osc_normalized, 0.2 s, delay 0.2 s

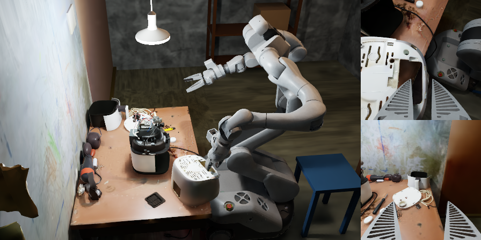R 334 -265 221, 92 -1 -38, -1 -100 1, 119. L 289 355 107, 11 -34 -94, -92 -38 3, 46. Camera 583 1626 1269, -9 -82 -56, -99 11 0

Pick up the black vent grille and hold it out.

[0.000, 0.000, 0.000, 0.000, 0.000, 0.000, -0.98, 0.081, 0.056, 0.210, -0.004, -0.058, 0.084, 0.14]
